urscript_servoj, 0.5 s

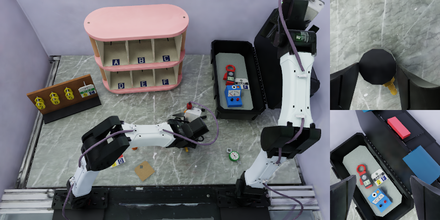R joints -6 101 126 -57 27 22, 444 -413 397, 72 -53 -46, -63 -77 -11, 80. L joints -67 117 80 -27 -28 -40, 243 -96 38, 60 -19 -78, -33 -95 -1, 54. Camera -185 13 961, 52 -3 -85, -2 -100 2
servoj([-0.1029, 1.7658, 2.1934, -0.9982, 0.4786, 0.3910]) # right
rq_move(20) # right
servoj([-1.1629, 2.0482, 1.4025, -0.4698, -0.4881, -0.6991]) # left
rq_move(96) # left

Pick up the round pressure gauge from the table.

servoj([0.0051, 1.7562, 2.2451, -1.3467, 0.2583, 0.5911]) # right
rq_move(44) # right
servoj([-1.1149, 1.9297, 1.3329, -0.3161, -0.3275, -0.3072]) # left
rq_move(214) # left
